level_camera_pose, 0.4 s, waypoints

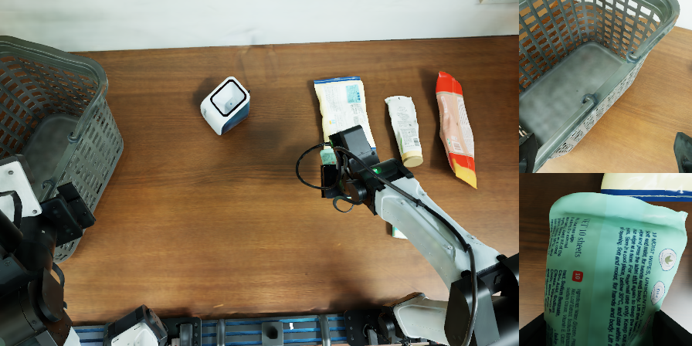R 178 815 301, -4 92 38, 100 1 8, 58. L -317 544 170, -32 62 71, 91 0 41, 89. Camera 919, 0 93 36, 100 0 0
R544704325496592538600501508058 L421636293468562571591500541089

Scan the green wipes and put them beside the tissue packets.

R556714317505593537599492507018 L421636293468562571591500541090
